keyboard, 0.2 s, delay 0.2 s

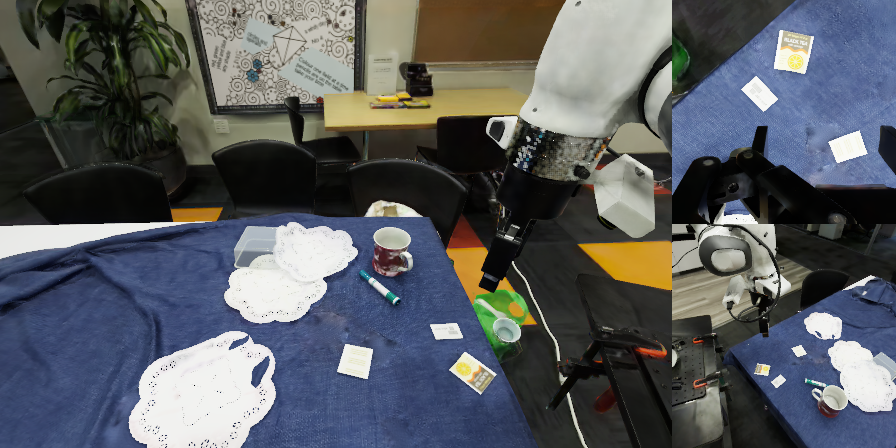R 226 319 351, -4 100 5, -62 2 -79, 82. Camera 579, -1 56 83, 100 2 0

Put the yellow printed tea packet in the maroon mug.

> d6 f26 s3 e1 l1
